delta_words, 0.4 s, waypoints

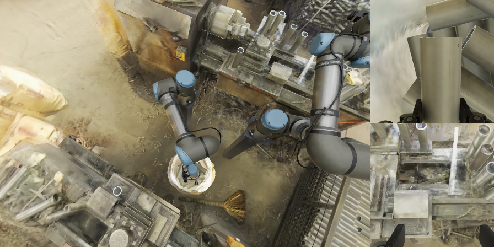R 720 674 645, 23 89 41, 88 -1 -48, 88. L 85 1516 59, 9 98 -15, -20 17 96, 44. Camera 2007, 0 94 34, 100 0 0

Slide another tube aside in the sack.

L right 4 down 5 near 7 ccw 2 close 40
